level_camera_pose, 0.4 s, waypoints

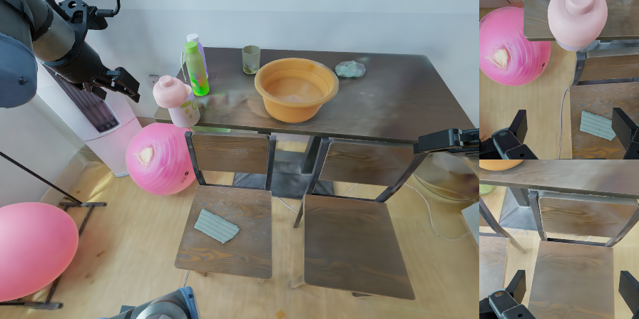R 372 334 255, 2 87 49, 100 0 -5, 87. L -301 313 423, 4 92 39, 99 2 -15, 81. Camera 914, -3 81 59, 100 4 0
R593584314502587549600500495087 L425578356504592539599502485081

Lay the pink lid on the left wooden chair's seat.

L438574390507597525597500475073
